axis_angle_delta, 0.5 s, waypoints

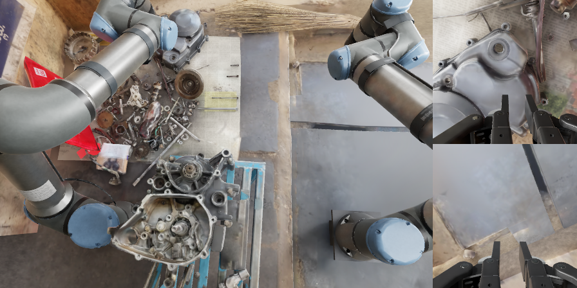R 559 -335 122, 0 0 -100, -89 45 0, 22. L 654 311 124, 8 -9 -99, -36 92 -12, 19. Camera 44 44 989, 25 4 -97, 5 -100 -3

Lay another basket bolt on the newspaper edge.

right position: 0.0 0.0 0.0; gripper: 2.2
left position: 2.2 15.0 -1.6; rotation: -0.02 0.05 1.00 44.4; gripper: 2.0
